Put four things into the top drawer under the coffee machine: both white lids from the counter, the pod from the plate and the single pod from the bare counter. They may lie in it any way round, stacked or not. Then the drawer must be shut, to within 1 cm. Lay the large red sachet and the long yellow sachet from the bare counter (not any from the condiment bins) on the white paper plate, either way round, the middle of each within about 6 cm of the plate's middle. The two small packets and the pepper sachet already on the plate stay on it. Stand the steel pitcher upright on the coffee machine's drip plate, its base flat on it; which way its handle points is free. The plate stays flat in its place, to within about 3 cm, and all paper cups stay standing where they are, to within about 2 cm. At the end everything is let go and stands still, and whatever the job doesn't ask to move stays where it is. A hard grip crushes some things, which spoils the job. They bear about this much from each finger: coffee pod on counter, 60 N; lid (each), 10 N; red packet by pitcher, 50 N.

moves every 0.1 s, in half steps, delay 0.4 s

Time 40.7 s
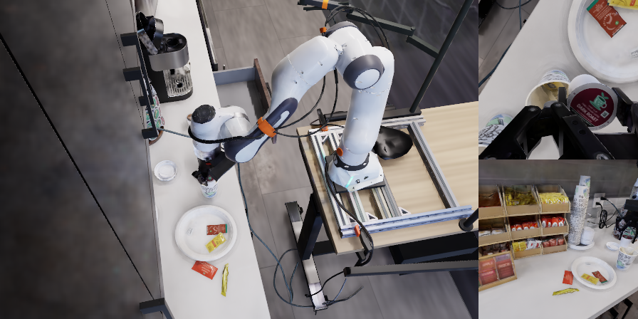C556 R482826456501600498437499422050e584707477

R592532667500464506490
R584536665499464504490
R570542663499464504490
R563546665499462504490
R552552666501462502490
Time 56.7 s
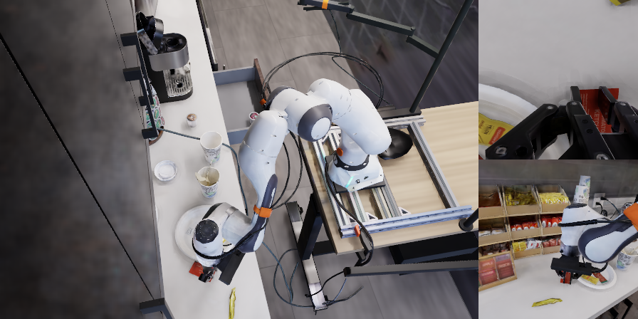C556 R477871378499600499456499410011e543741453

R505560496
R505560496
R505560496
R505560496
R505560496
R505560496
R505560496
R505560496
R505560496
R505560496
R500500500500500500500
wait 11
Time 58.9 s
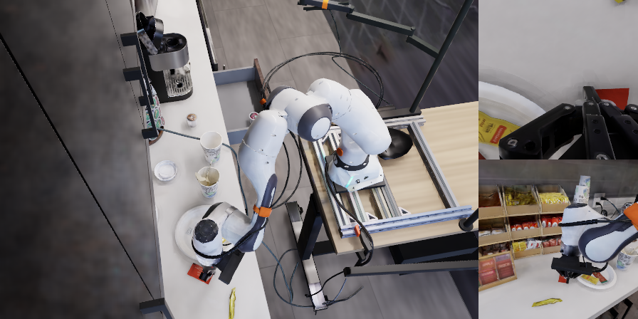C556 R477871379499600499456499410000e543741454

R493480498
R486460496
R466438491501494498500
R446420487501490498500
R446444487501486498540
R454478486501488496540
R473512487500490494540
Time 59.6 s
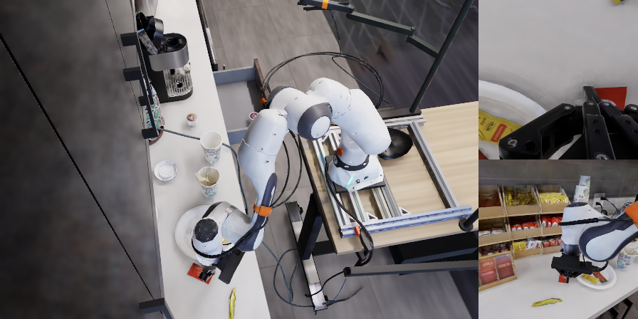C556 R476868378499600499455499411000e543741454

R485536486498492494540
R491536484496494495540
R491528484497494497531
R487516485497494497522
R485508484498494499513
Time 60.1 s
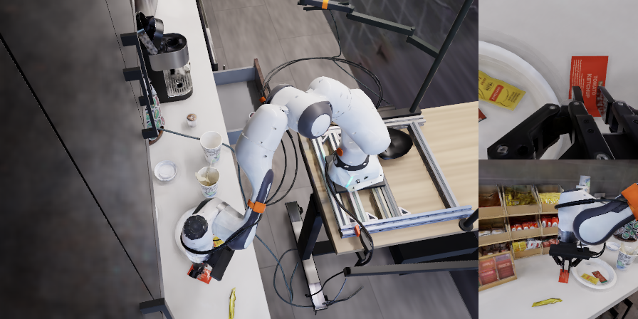C556 R470862378499600501459501409032e543741455

R485506484
R487506485
R490508486
R495508491
R499506496
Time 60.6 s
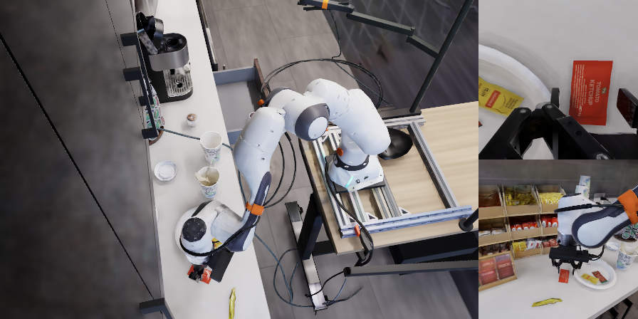C556 R470864378500600501460501408063e542743454

hold
hold
R501496504
R501496504
R501496504
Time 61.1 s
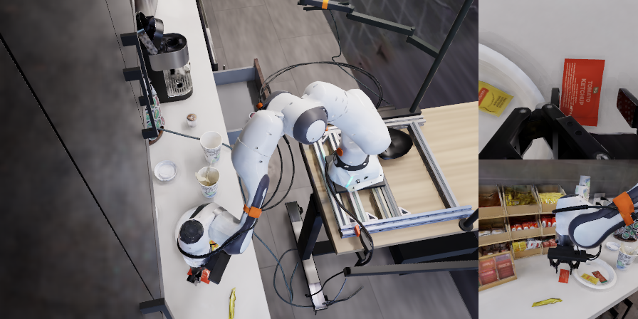C556 R469866376500600500462500408063e541745453

R503496503
R503496503
R503496503
R503496503
R503496503
R503496503
R503496503
R503498503
R503498503
R503498503
R503500503
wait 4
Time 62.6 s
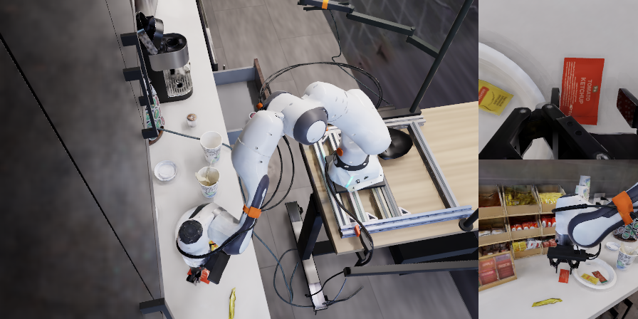C556 R469865376501600501462501408063e541745453

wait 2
R501508496498506501500
R502520493498508501500
R502524491498510501500
R499530490499508502500
R496536487497506503500
R494542485497504503500
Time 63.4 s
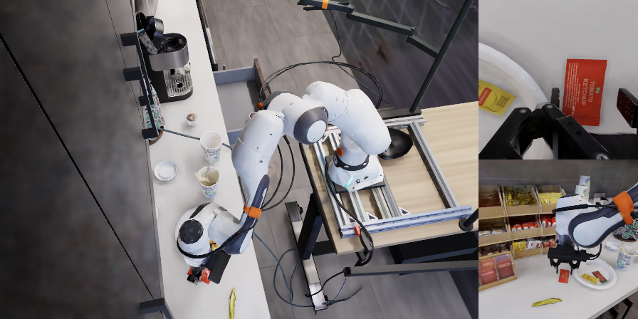C556 R470866377501600501461502408063e541745453

R491542484497504503500
R491544482497504503500
R488542481495504504500
R488538481495504504500
R486534481495504506500
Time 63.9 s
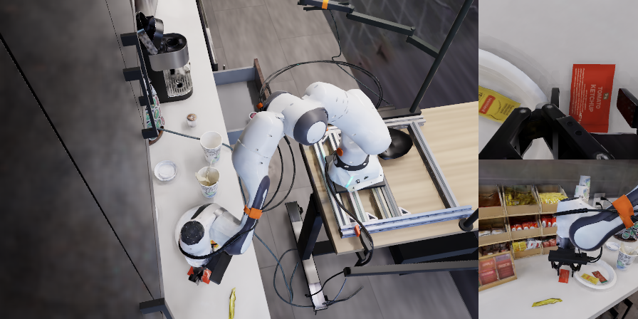C556 R471869378502600502460503409063e541746453

R486532481497504505500
R486530481497504505500
R486528479497502505500
R486532481497502505500
R486532481497502505494
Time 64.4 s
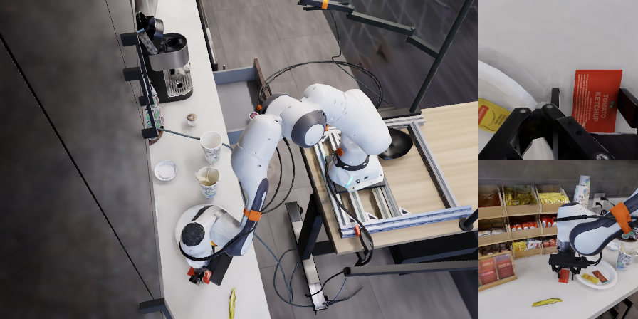C556 R471873378502600501459502409063e540747452

R486534481497502505494
R486534481497502505494
R489536484
R490536486
R490536486
R490536486
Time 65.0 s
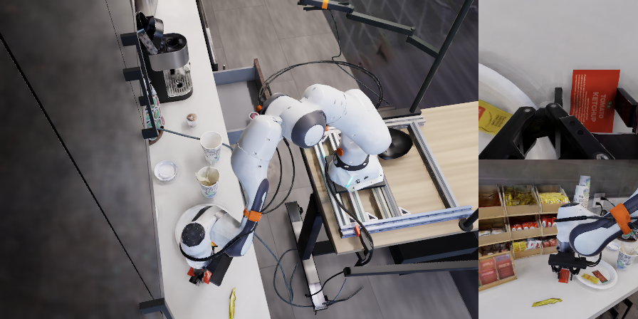C556 R471873377502600501459501409057e540747452

R490536486
R490536486
R490536486
R490550486
R490552486
R490552486499502502460
R490552486499502502460
R490554488499502502460
R492556494501504502460
R492556494501504502460
R494556493501502502460
R494556493
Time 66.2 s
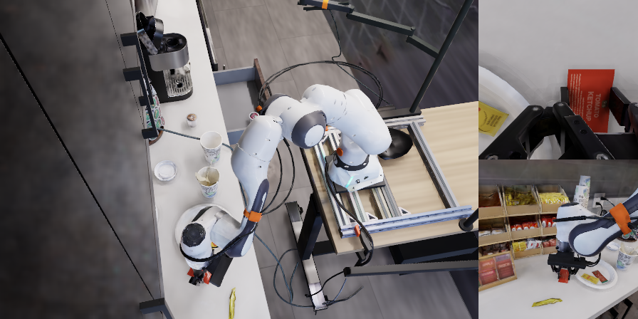C556 R470872376501600500459500409046e540747452

R494556493
R494556493
R494556493
R494556493
R494554493
R494554493
R494554493
R500500500500500500490
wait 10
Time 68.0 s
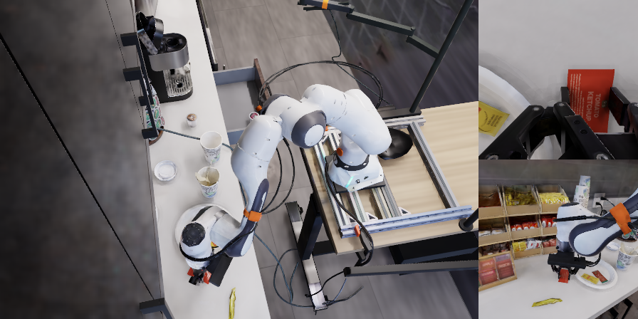C556 R470872377501600500459500409045e540747452

hold
R498480492
R496458487
R488424508500508500490
R476396532500514500490
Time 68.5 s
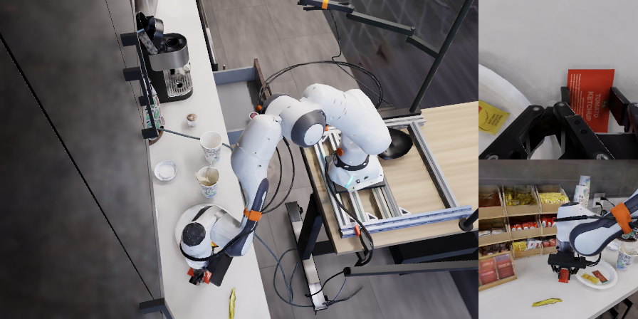C556 R470872377501600500459500409045e540747453

R466406585500524500490
R463426630499530498490
R487464656498536499490
R515490664498538499490
R537526620498532499490
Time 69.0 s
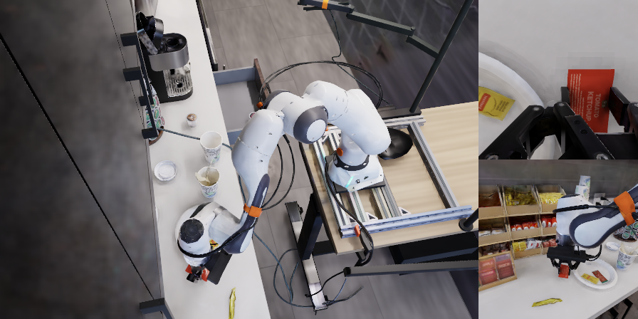C556 R467861379500600500455500411045e542742456

R550550573496524501490
R541558528495514504490
R527558500495508504490
R508546491495504506490
R490538488495502506490
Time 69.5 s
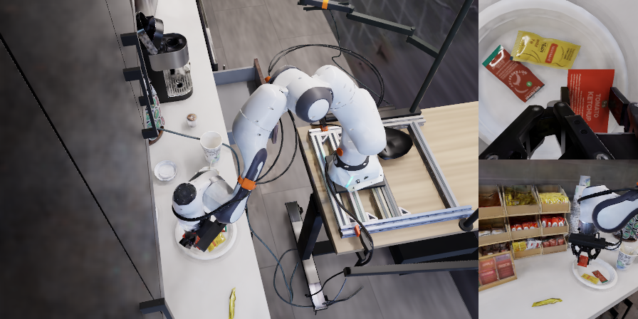C556 R466860407502600502438503422045e545734466

R484526488496502507490
R480518487496502507490
R480512487496500507490
R480508487498500507490
R480506489497500505514
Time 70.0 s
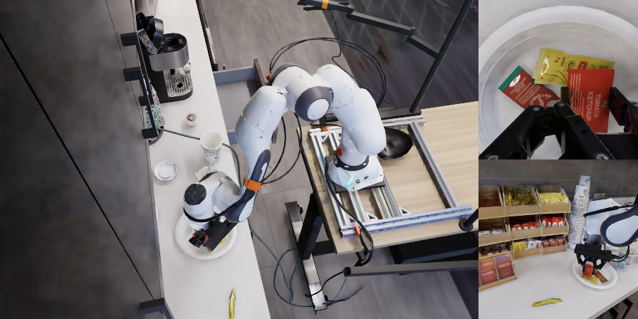C556 R472869408503600501436503423045e545733467

R480506489497500505512
R482506489497500505512
R486504489497500503505
R491504492
R494502495
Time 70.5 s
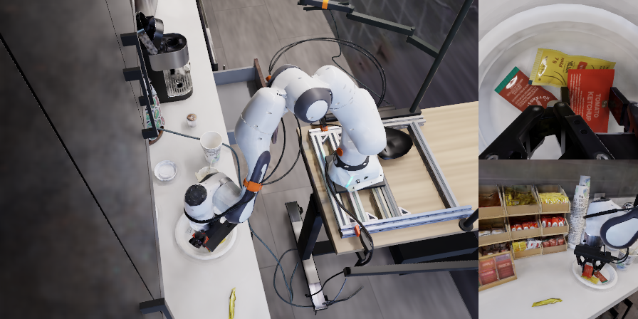C556 R471870408502600501436502423051e544734466

hold
hold
hold
hold
hold
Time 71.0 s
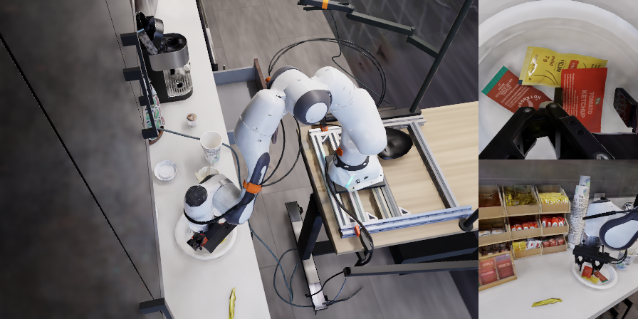C556 R469870407500600500436500423057e544735465

hold
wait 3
R502478501
R502456501
R509420487502506499500
R518388476502512499500
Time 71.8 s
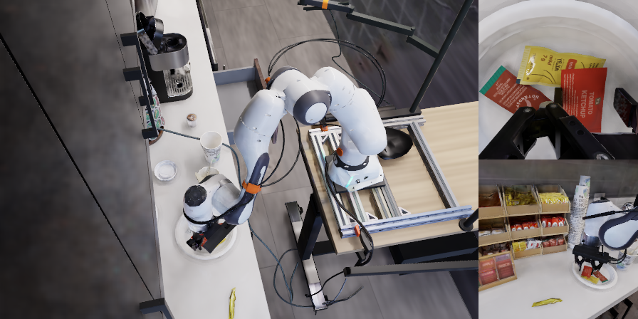C556 R469870406500600499435500424057e544735465

R542400438504534499483
R564426406506552498483
R581476378506566498487
R586518367505570496500
R580536366505574496500
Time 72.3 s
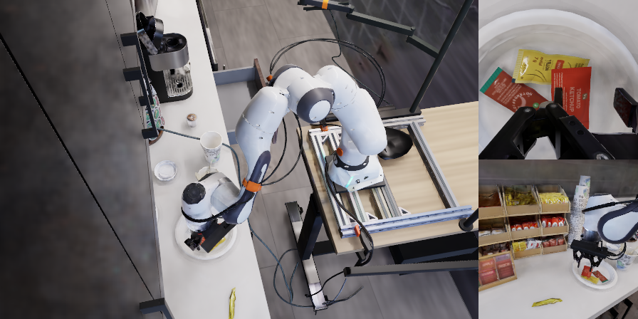C556 R470859399500600497428498430048e547732462

R570542367506576498500
R557522367504576499500
R551502368504576499500
R542488386504566499500
R533480405504558499500
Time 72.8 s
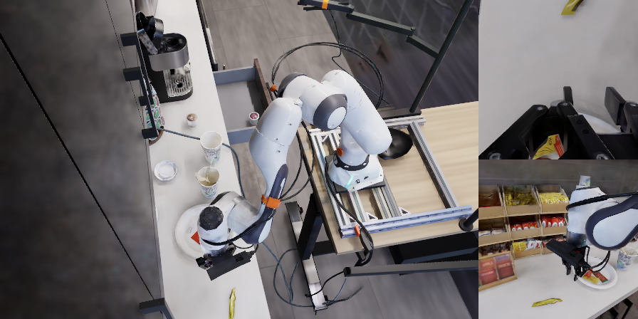C556 R485860376500600499407500463040e552731453

R519500438504542499500
R508524464504530499500
R499540488506518498500e504528463
R494546500506512498500e503528468
R492532500504508499500
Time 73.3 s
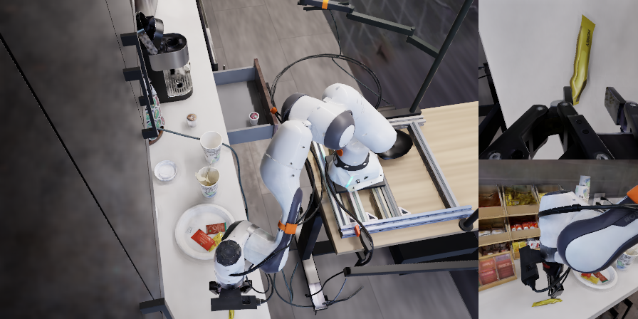C556 R496859353500600498400500500040e555736440

R494516495
R494506495
R495500497
R496500499
hold
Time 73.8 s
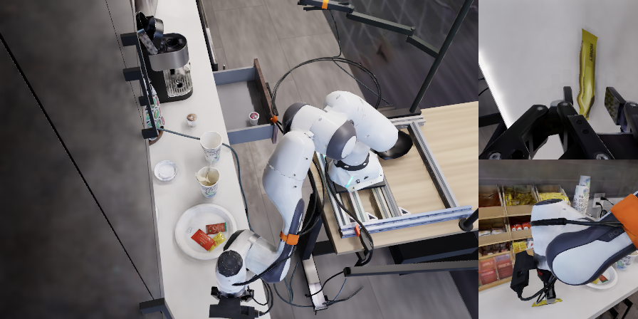C556 R496865352501600500400501507040e556739436

hold
hold
hold
hold
hold
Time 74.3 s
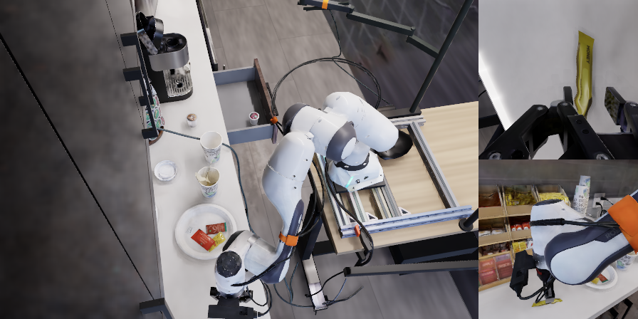C556 R495865352501600500400501508040e556740435

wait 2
R501508498
R503520497
R503524495
R501530496
R497532497
R494534495e505516480
R494530495e506514479
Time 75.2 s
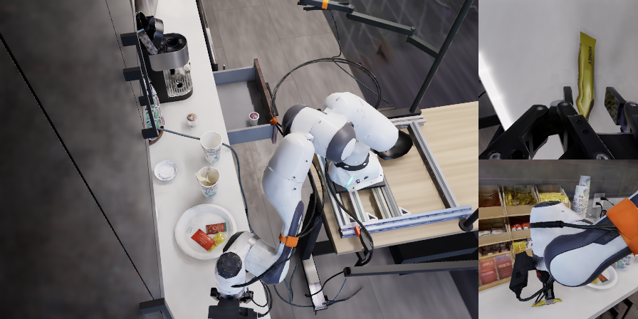C556 R496867352501600501400501508040e556741434

R496526493
R498524492
R496522495496496501500
R497524497
R497526497
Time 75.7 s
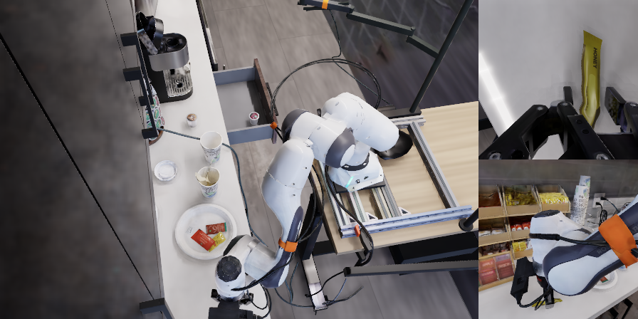C556 R496872352501600502401501510040e556743432

R497528497498494501500
R498530499498494501500
R498530499498494501500
R498530499498494501484
R498532499498494501484
R498530499498494501487e495516491
R497532503
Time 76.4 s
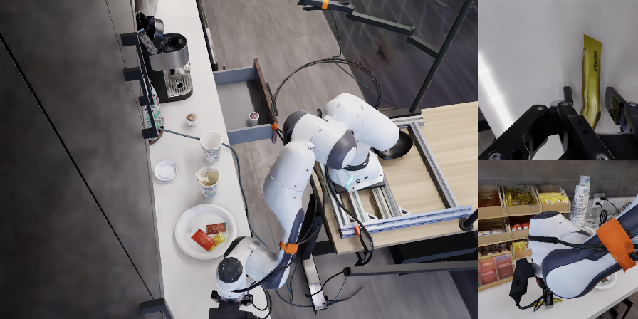C556 R496872351501600502401501511040e557744431

R497532503
R497532503
R497532503
R497532503
R497532503
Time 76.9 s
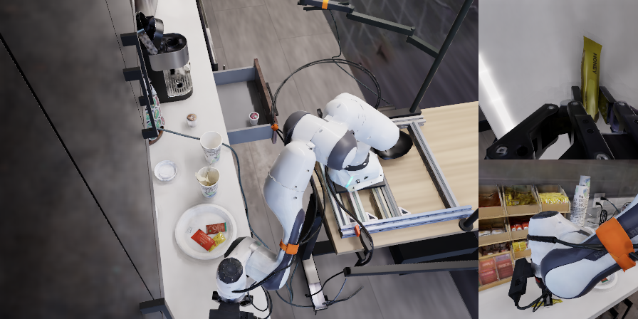C556 R496872351501600501401501510024e557744431

R497532503
R497532503
R497532503
R497530503
R497530503498496501476
R497530503498496501476
R497528505498494501479
R497528505498494501482
R497528505498494501482
R497528505498494501483
R497528505
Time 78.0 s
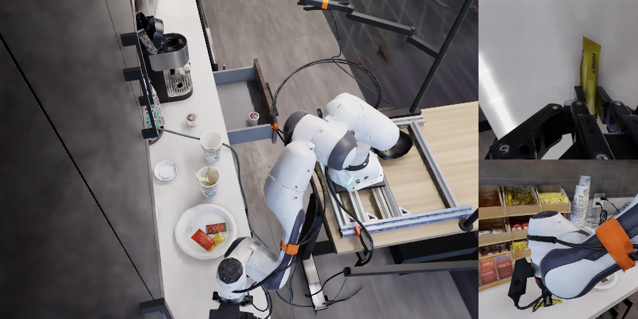C556 R496871351501600501401501511017e557743431

R497528505
R497528505
R497528505
R497528505
R497528505
R497530505
R497530505
R500500500500500500490
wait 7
R497480503500496500490
R492460507500494500490
R466446527500474500490
R446436549502452499490
R420440575501432498490
R405450590503420497490
R404460599503412497490
R408468598502408499490
R421472602502406499490
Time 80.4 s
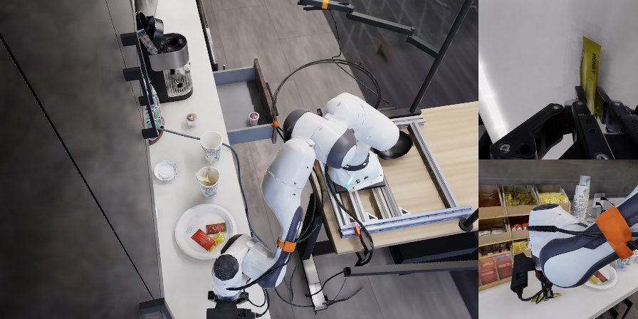C556 R489866353499600500400500494017e555743434

R433474605502404499490
R449476619503404497490
R463474632503404497490
R487476650504406499490
R506474665504404499490
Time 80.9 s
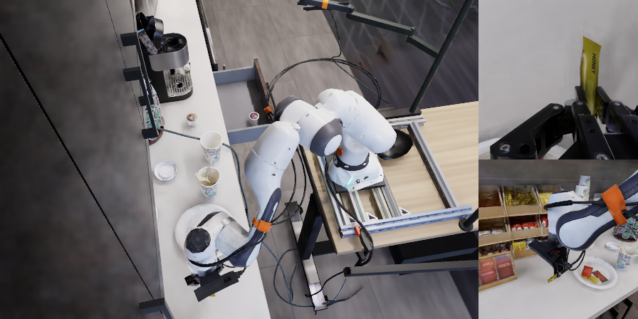C556 R468861373499600500420499439017e548741446

R526474676502406501490
R537474679501406502490
R548478678501410504490
R551482675501412504490
R548504638502430506490
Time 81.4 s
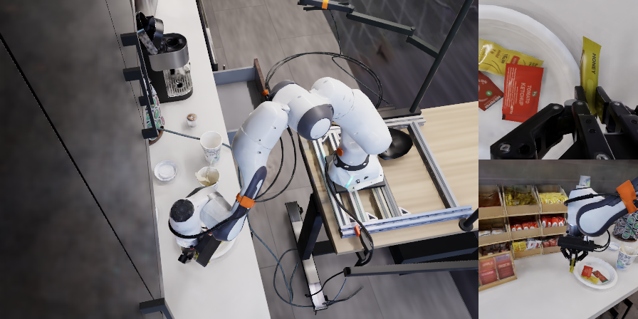C556 R462860399501600500465501406017e545736460

R543524604502446506490
R536538558502464506490
R530542525501476504490
R519536507499484504490
R509532502499488504490
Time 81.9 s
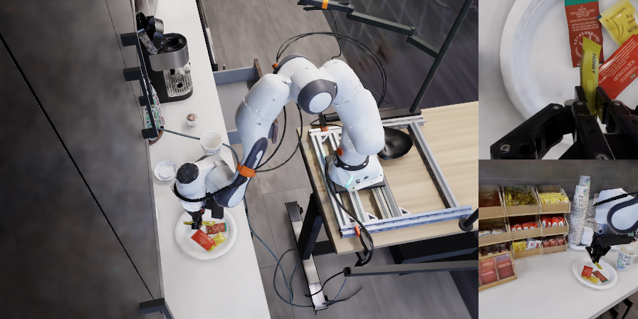C556 R466863426501600500505500400017e547729472

R501522504499488504490
R499512504501490504490
R497502505502490506490e505496494
R495496506502492506490
R495494504500492506514
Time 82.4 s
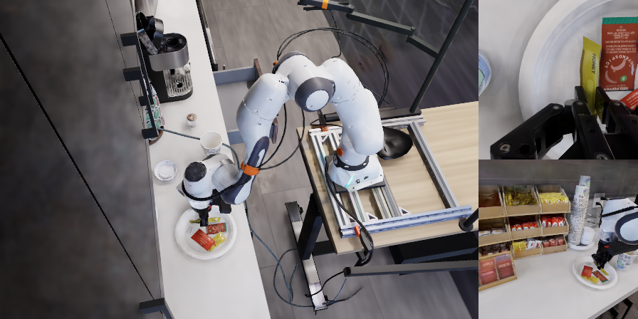C556 R469869427501600500510500400017e547729474

R497492503499492504512
R499492504501492504512
R502494508
R504494507
R506494505
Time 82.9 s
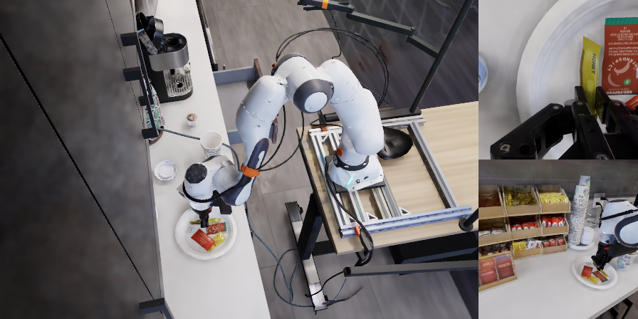C556 R468870427500600500512500401025e546730473

R506494505
R505496503
R502496501
hold
hold
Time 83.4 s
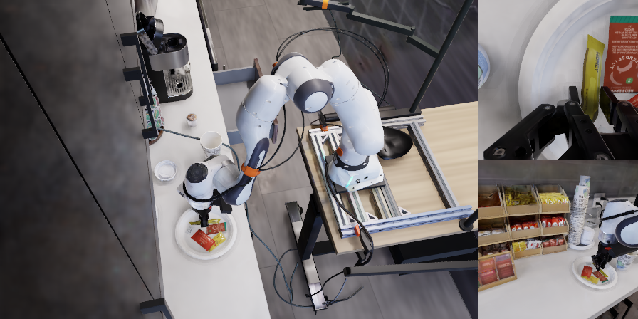C556 R468870428499600500514501401029e547730473

hold
hold
hold
hold
R499480498
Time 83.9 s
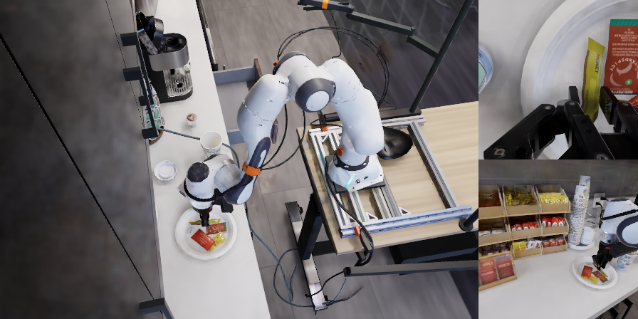C556 R469869428499600501515501401029e548728473

R499456498
R502412499
R507374502
R519340509
R528318517498502494500
R541314532498502494540
R548316544500502494540
R564344577500504494540
R576372603500506494533
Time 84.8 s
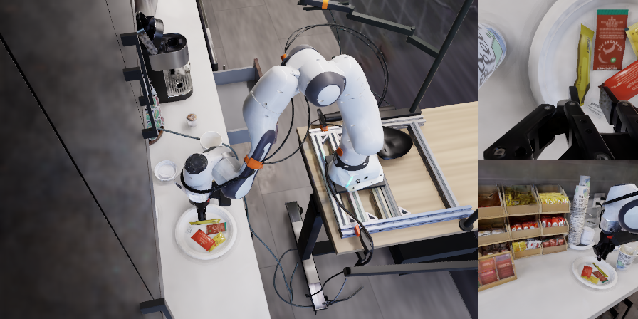C556 R466849428497600500514501401029e558721474

R561422638498508494524
R543460661498508494514
R517494672498508494505
R496512672496508495500
R479524664496508495500
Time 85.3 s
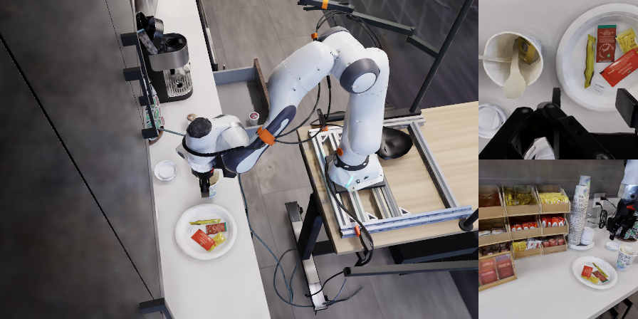C556 R473820441497600501510501401070e577709476

R464528656494508495500
R450532650493508498500
R437538649493506498500
R425542651494506500500
R418544653496506499500
